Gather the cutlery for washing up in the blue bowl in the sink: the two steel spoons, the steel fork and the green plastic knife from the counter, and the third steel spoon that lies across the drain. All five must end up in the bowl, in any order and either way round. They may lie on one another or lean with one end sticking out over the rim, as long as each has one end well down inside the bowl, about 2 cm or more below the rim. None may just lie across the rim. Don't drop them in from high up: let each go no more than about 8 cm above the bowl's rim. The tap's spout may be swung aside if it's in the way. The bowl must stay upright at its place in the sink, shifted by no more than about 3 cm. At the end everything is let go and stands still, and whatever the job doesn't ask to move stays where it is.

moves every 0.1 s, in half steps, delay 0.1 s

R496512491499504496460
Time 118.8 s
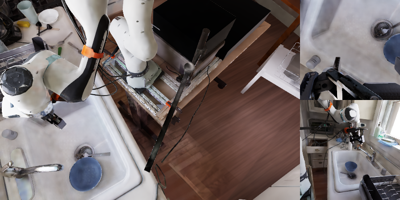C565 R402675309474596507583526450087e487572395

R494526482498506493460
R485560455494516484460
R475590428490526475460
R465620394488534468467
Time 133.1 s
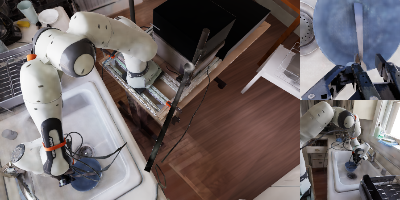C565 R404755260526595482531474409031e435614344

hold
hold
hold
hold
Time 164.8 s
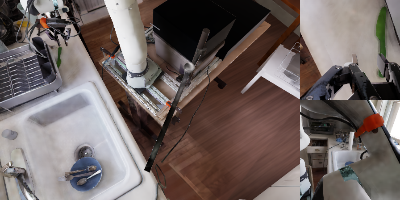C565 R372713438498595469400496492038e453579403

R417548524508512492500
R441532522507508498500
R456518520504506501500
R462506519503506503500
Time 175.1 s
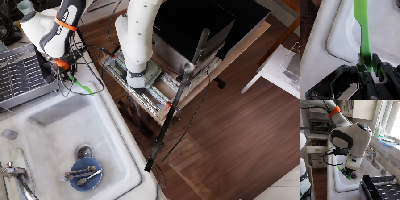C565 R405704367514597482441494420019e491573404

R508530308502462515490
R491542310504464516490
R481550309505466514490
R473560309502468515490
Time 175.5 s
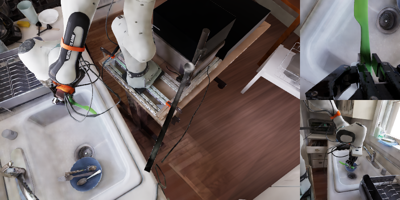C565 R406707338508599486461490408019e482573396

R467566308502468515490
R464574309502466517490
R462578311501464519490
R461584314500462523490
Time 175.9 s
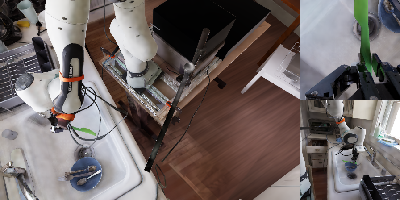C565 R403716310502599487480488403019e467576379

R462590317500460525490
R466600326497460526490
R468608335497458526490
R473608363498464524490
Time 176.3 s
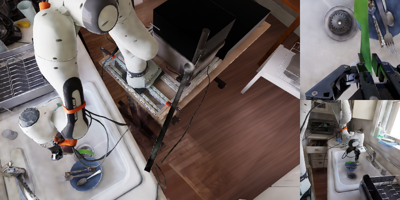C565 R399730284495599485503485401019e454587360

R474606390499472520490
R476588424499480518490
R477570447498486514490
R480546466499490512490
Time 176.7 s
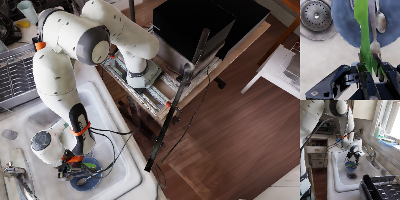C565 R399747269490598483517484403019e447601345

R481526477499494510490
R484504483501494511490
R486490488501494511490
R490482489500496508514
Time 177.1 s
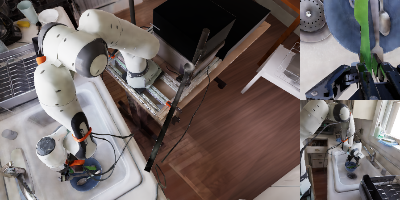C565 R397755266489598482519484403019e445608340

R494478492500496508514
R493478494500496508514
R493480496500496508505
R496482499500498506500
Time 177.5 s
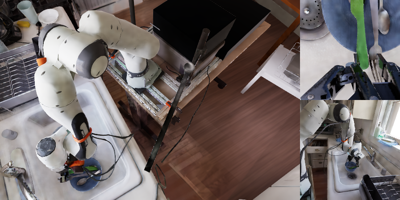C565 R397755265488598482521485404033e445608340

R500484500
R501486502
R501488504
R502492507
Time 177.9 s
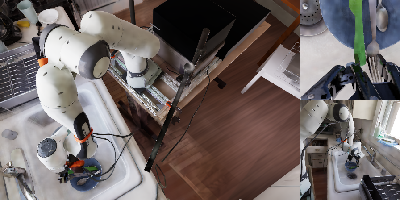C565 R396753264485597481522485404032e447608339

R504496509
R506500510
R506500510
R504500507
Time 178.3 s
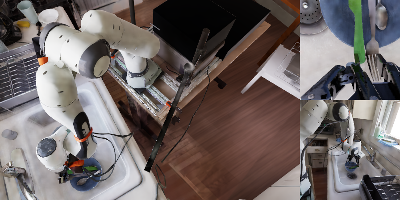C565 R396753264485597481522485404032e447607339

R503500505
hold
hold
hold
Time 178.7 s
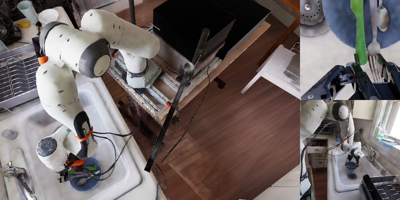C565 R396753265485597482522485404032e447607340

hold
R500488502
R500476506
R496446524502502499500
R492420539
R479384573503504495500
R470360600506506493500
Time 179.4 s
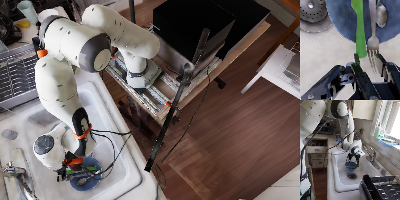C565 R395746267485597482521485403032e449602344

R464350625506506493508
R462348639506506491508
R464356648504506491505
R466366648502506490500
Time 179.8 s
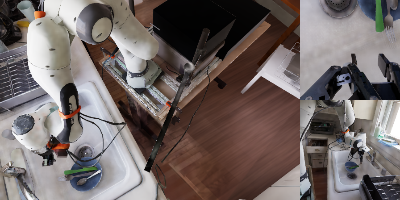C565 R386725284486598487514489402041e452588359

R466374648502506490500
R464382648502506490500
R460388649501506490500
R454394649500508492500
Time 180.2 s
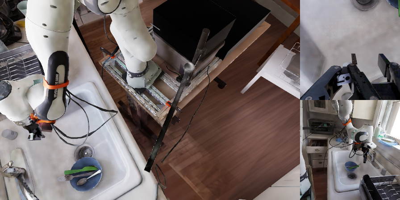C565 R378707308489599491508492401041e461578376

R451402653498508493500
R449408652498508493500
R446416653498508493500
R444422653496508493500
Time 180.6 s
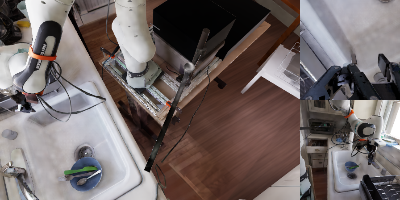C565 R371693331491599494502494400041e468574387

R438430653495506495500
R432434654497506497500
R425442656497506497500
R422450660497506497500
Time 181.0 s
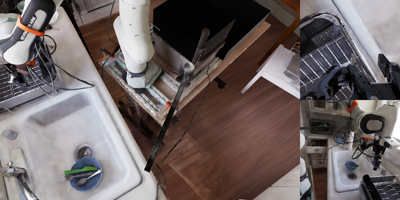C565 R362682361494600495493494400041e473573395

R417460662497506497500
R414468666498508500500
R408482664498508500500
R404492665499506498500
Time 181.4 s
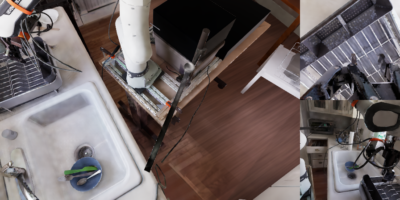C565 R355676389494600495486494401041e472573398

R400504666497506497500
R397514670497506497500
R396526672499506498500
R396538674499504498500
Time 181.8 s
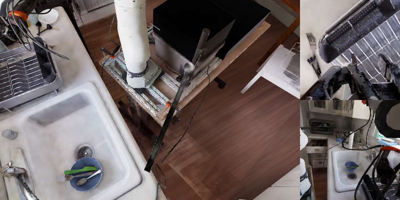C565 R346675416494600494479493403041e463575399

R403560669499502498500
R406578666499500498500
R424612642499498496500
R441638619500494494500
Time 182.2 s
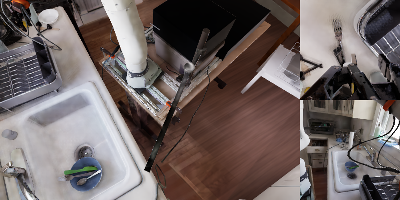C565 R339683442495600494473493404041e448581401

R460658574500490494500
R471666542501488494500
R472650513500488498500
R472632497501488502500
